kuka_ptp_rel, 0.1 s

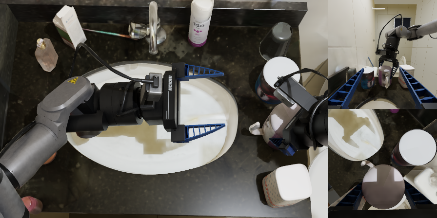R joints -46 -84 44 -110 92 -60 78, 396 -255 62, 24 29 -93, 77 -64 0, 83. L joints -54 29 -57 -57 -4 -62 31, 415 -99 162, 1 -97 24, -100 -1 3, 100. Camera 129 -3 984, 31 1 -95, 2 -100 0

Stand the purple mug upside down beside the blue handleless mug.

R: PTP_REL {A1 -0.11, A2 -0.04, A3 0.01, A4 -0.05, A5 -0.02, A6 -0.04, A7 0.07}
R: GRIP(100.5)
L: GRIP(101.0)
